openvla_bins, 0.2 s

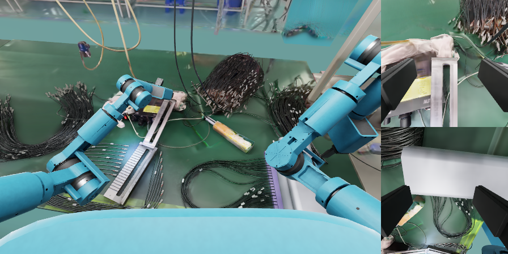R 433 58 602, 0 60 80, 0 80 -60, 72. L -125 -161 859, 28 -8 96, 93 29 -24, 72. Base. Head 0 52. Camera 762, 0 -62 -78

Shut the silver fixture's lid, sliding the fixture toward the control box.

128 128 128 128 128 128 255 131 132 160 128 127 129 255 128 128 128 128 128
